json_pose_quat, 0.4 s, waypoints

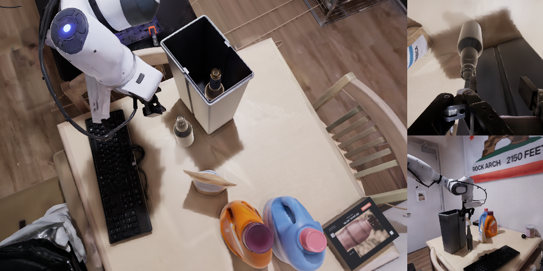R 573 -6 302, 6 25 -97, -98 19 -1, 55. Camera 897 -20 1023, -25 11 -96, 42 91 -1
{"arm": {"position": [0.573, -0.006, 0.302], "rotation": [0.103, -0.632, 0.764, 0.077], "gripper": 0.055}}

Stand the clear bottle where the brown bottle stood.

{"done": true}
